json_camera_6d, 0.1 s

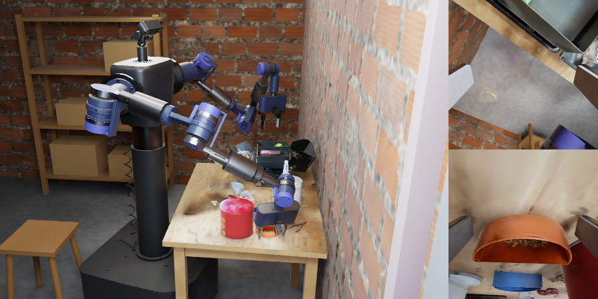R 184 329 1690, -9 72 69, -98 8 -21, 90. L 247 -126 2307, -5 93 36, -88 13 -46, 90. Camera 909, 0 -94 -34
{"right": {"position": [0.184, 0.329, 1.690], "rotation": [0.202, 0.695, -0.691, -0.975, 0.076, -0.209], "gripper": 0.090}, "left": {"position": [0.247, -0.126, 2.307], "rotation": [0.478, 0.342, -0.809, -0.877, 0.133, -0.462], "gripper": 0.090}}

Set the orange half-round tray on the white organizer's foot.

{"right": {"position": [0.183, 0.328, 1.696], "rotation": [0.208, 0.694, -0.690, -0.973, 0.078, -0.215], "gripper": 0.090}, "left": {"position": [0.247, -0.126, 2.307], "rotation": [0.478, 0.343, -0.809, -0.877, 0.133, -0.462], "gripper": 0.090}}
